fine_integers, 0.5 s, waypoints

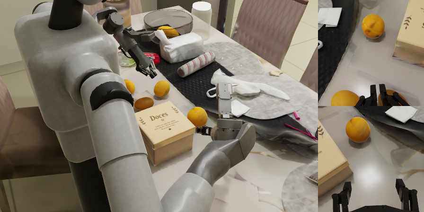R 353 -167 160, 41 64 -65, 84 -54 0, 72. L 343 212 153, 33 -67 -66, -89 -45 0, 6. Camera -147 -702 830, 38 68 -63, 87 -49 0
35298,-16690,15978,-22254,-12166,-10328,7240,34281,21162,15303,21519,-13261,9665,622

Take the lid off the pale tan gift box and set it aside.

31203,-14343,15740,-19330,-15813,-8399,7240,29037,16654,15252,18528,-16719,7863,0
